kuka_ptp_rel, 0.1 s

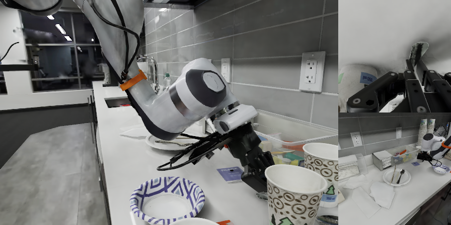R joints 8 34 -37 -117 -38 162 94, 580 -353 15, 12 -58 -81, 98 18 2, 13. Camera 142 -521 302, 63 74 -22, 76 -65 -4

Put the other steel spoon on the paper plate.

PTP_REL {A1 0.00, A2 -0.01, A3 0.02, A4 0.01, A5 -0.04, A6 -0.05, A7 0.08}
GRIP(0.0)
